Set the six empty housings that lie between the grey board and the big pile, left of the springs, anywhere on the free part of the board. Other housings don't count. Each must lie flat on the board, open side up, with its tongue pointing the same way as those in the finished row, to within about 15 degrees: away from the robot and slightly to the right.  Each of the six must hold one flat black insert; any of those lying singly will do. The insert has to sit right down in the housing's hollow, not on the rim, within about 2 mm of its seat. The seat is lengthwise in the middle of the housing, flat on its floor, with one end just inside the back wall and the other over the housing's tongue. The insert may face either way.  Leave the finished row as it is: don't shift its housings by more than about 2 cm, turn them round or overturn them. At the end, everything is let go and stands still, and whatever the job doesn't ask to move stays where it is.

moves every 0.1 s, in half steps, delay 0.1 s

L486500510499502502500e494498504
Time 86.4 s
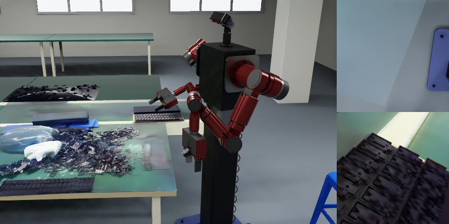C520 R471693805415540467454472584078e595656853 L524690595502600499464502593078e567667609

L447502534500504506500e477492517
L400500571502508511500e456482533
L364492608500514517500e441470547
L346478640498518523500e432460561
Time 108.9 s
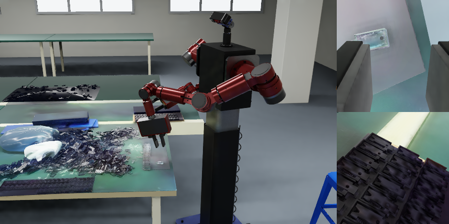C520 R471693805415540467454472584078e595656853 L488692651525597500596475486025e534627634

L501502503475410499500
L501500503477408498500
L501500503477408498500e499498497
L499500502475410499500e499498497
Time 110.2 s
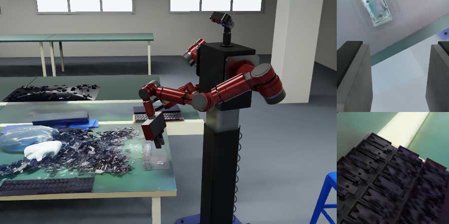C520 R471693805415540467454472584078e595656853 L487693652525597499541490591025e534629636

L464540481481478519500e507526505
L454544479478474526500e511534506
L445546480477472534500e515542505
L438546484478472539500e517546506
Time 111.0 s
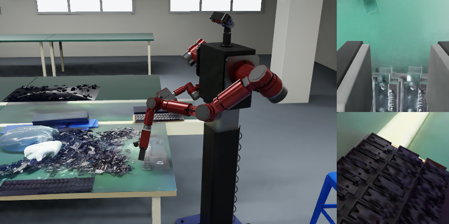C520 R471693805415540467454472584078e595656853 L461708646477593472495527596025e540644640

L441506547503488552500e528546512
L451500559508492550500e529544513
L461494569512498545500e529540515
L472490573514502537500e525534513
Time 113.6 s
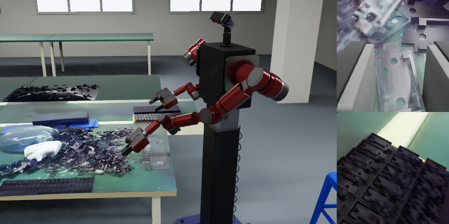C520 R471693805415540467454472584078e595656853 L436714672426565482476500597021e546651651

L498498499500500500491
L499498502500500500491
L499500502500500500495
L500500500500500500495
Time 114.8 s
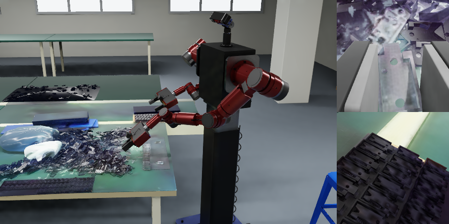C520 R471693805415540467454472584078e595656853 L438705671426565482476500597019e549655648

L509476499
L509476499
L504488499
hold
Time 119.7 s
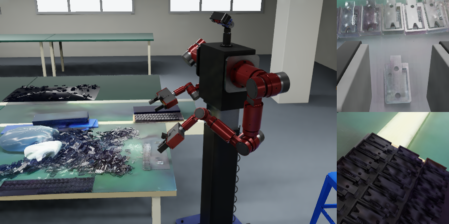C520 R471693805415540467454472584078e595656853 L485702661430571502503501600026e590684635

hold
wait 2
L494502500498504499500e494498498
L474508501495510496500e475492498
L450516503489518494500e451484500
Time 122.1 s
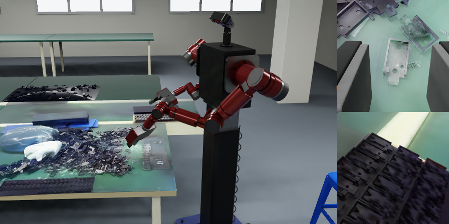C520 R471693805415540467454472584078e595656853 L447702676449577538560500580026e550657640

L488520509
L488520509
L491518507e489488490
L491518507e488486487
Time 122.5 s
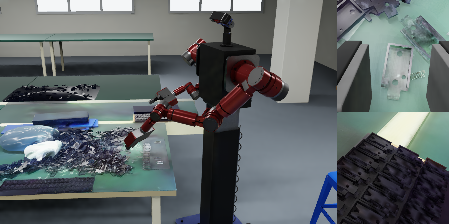C520 R471693805415540467454472584078e595656853 L445706678449577539560500580026e548655640

L490522503
L490522505
L489520507
L491518507
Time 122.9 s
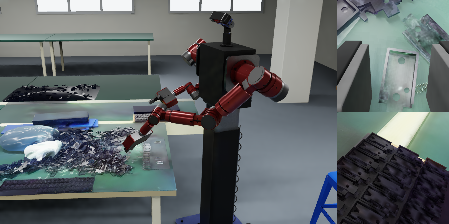C520 R471693805415540467454472584078e595656853 L443711679449577539560500580026e546652640

L493518508
L497510503498498499495
L498502499500498500495
L499500502500500500491e496496492
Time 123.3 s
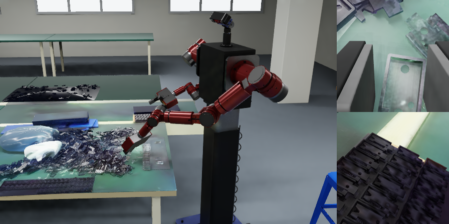C520 R471693805415540467454472584078e595656853 L441714680449577538560500580022e544649641

L500500500501500498491
L501500498500500500492
L501500498500500500495
L502502501501500498495
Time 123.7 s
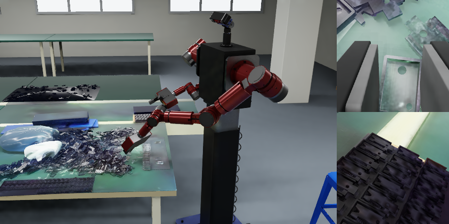C520 R471693805415540467454472584078e595656853 L441714680449577538560500580018e544649640

L498488499500500500506
L500478500
L503476497
L506476496
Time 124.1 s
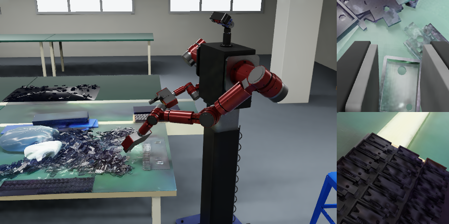C520 R471693805415540467454472584078e595656853 L442711680449577538560500580018e544650639

L508476494
L508476494
L506476494
L506476494e501504479
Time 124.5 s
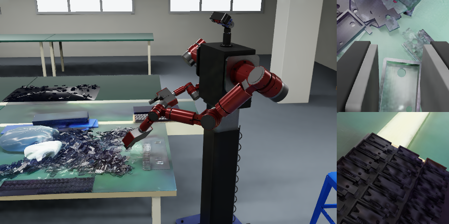C520 R471693805415540467454472584078e595656853 L443705679449577538559500580018e546652638

L506476496e501504479
L507476492
L508474494
L508476494
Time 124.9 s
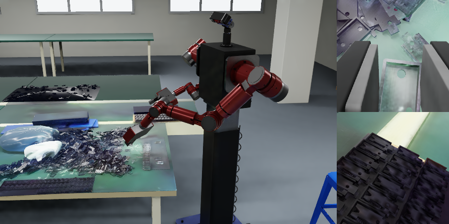C520 R471693805415540467454472584078e595656853 L444700678449577538559500580018e546653635

L503488497
hold
hold
hold
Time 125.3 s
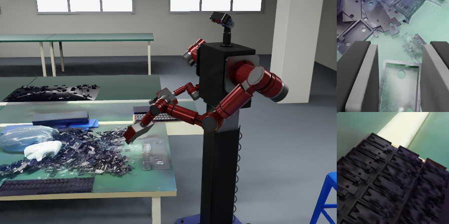C520 R471693805415540467454472584078e595656853 L445698677449577538559500580018e546653634

L510506497495506496500e497494497
L531526484481518487500e486482491
L557544461466532475500e476464485
L579544433457544466500e467448480
L599532408454552456500e464436476
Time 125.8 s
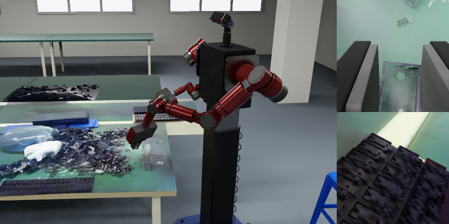C520 R471693805415540467454472584078e595656853 L455705671468590531574503567018e543648632

L606508389458554451500e465428479
L608482383464550451500e469430478
L597462395476540455500e478438479
L575458414484528462500e484448486
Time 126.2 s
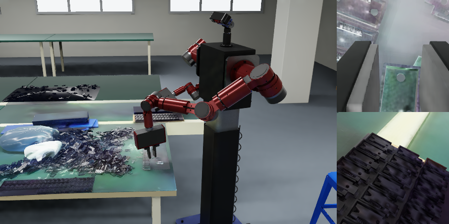C520 R471693805415540467454472584078e595656853 L480706648512599507593486534018e537635628

L544468448491516478500e489466494
L513486481498506493500e497488497
L501498496
hold
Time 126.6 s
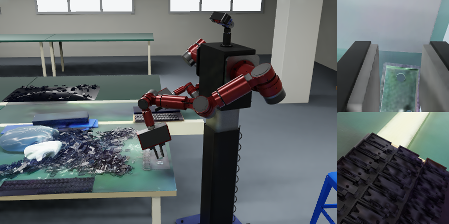C520 R471693805415540467454472584078e595656853 L488700639526597500594475525018e535629626

hold
hold
L501500498511538500500
L500500500521578501500
L498498499521586501500
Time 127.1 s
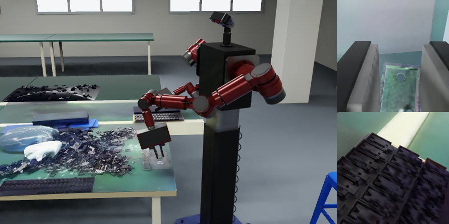C520 R471693805415540467454472584078e595656853 L488700639526597501597474503018e535628626

L501500498523588502500
L500498500523588502500
L501502498523588500500
L500500500523588500500
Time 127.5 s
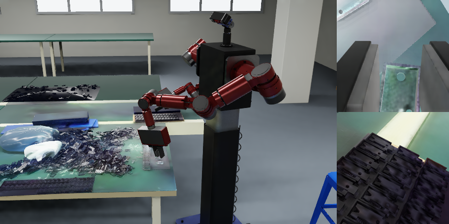C520 R471693805415540467454472584078e595656853 L487701638525597501575481436018e534628624

L500498500523586502500
L498500499523586502500
L501500498523586500500
L503508499513546500500
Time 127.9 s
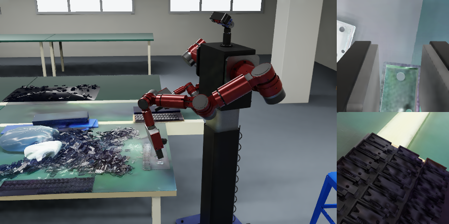C520 R471693805415540467454472584078e595656853 L487701639525597501516497401018e534627624

L504518499502508501500
L508524501
L508524501
L507522498
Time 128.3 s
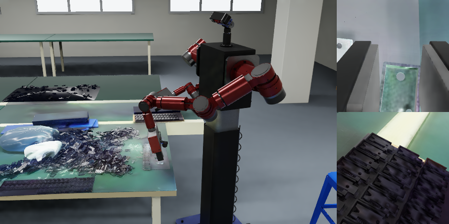C520 R471693805415540467454472584078e595656853 L488704639525597501504501400018e535629623

L507522498
L508524501e507524505
L508524501e507524505
L509524505
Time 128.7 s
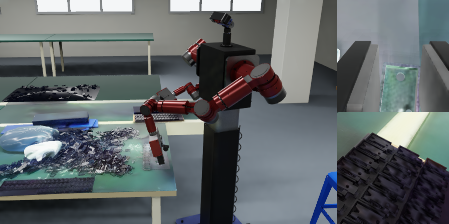C520 R471693805415540467454472584078e595656853 L489709638525597501504500400018e536633623

L506522500
L504520499
L502518501
L502512501500500500514
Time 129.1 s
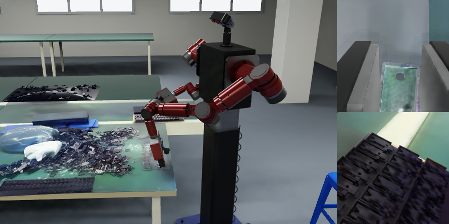C520 R471693805415540467454472584078e595656853 L489713638524597501504500400018e537635623

L504506501500500500505
hold
hold
hold
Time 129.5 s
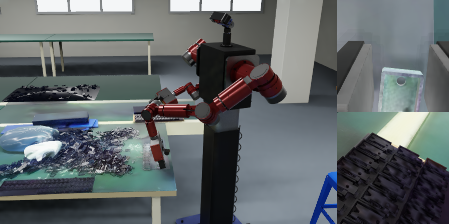C520 R471693805415540467454472584078e595656853 L490714639525597501504501400023e537636624

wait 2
L500488500
L500478500
L496476499500500500477
L494474498500500500477
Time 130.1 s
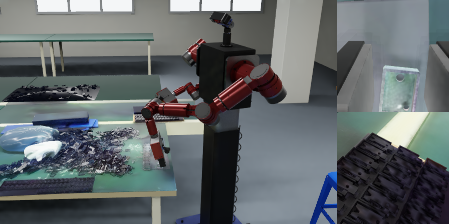C520 R471693805415540467454472584078e595656853 L490711639525597501504500400015e537636623

L494472500500500500493
L493474502
L493474502
L494474500
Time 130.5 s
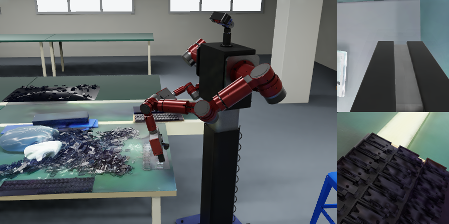C520 R471693805415540467454472584078e595656853 L489706638525597501504500400000e536633623

L494474500
L494472500
L496484501489460500500
L496496501478422501500
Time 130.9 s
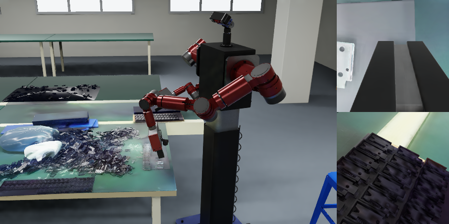C520 R471693805415540467454472584078e595656853 L488701638525597501511498401000e535630623

L499500502477416498500
L501500503479416499500
L499498502478416501500
L500500500477414498500
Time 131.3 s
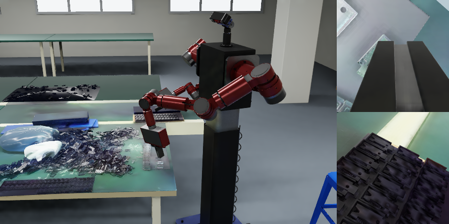C520 R471693805415540467454472584078e595656853 L488700638525597500569483430000e535631624

L499500502477414498500
L499500502477416500500
L501500503489454500500
L501500503500492500500
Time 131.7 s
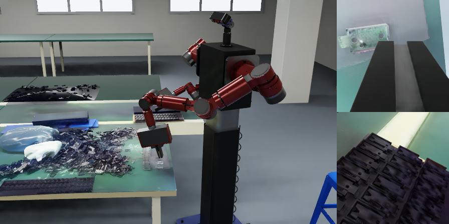C520 R471693805415540467454472584078e595656853 L489700638525597500596475486000e536632625

hold
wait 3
L491506514502498505500e502506507
L471524551509488516500e508528518
L450540597520476528500e518552532
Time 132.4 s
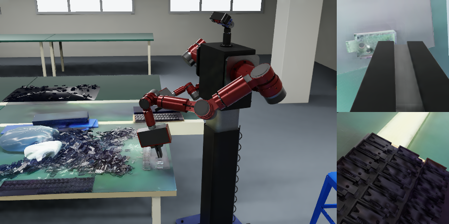C520 R471693805415540467454472584078e595656853 L486702641521598502597479490000e537635627

L433542629530462536500e532574547
L420532635539446539500e544584560
L415514618548432538500e557588567
L417498579553418536500e569586574
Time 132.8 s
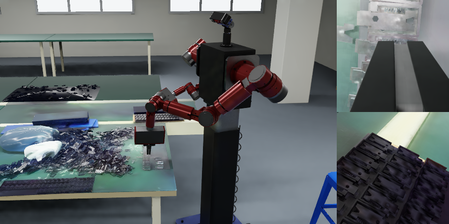C520 R471693805415540467454472584078e595656853 L469708666487595527597507523000e544649637

L432494524551412529500e576576574
L454500475546414521500e574560571
L476508443538422513500e567542562
L495514437527438508500e553528549
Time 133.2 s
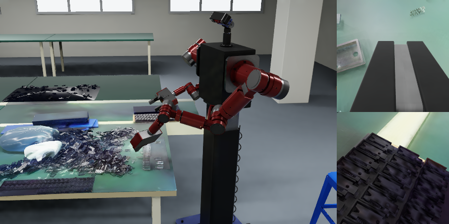C520 R471693805415540467454472584078e595656853 L454706668445576535560507580000e558663651

L507514458514464503500e532514529
L505508485506488500500e513506511
L503504499
hold
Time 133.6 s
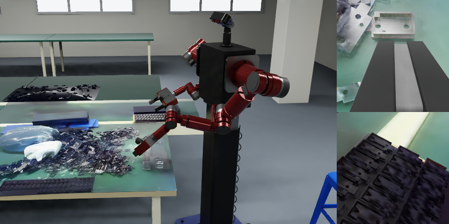C520 R471693805415540467454472584078e595656853 L454708661436571528540499592000e564666656

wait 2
L490502503
L480502508
L478502509
L478502509e489506460
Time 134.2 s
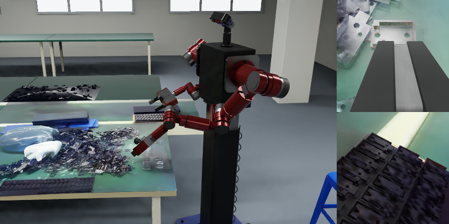C520 R471693805415540467454472584078e595656853 L451709662436571529540499592000e563665655

L478502509e487506453
L480508503
L478506507
L478504509
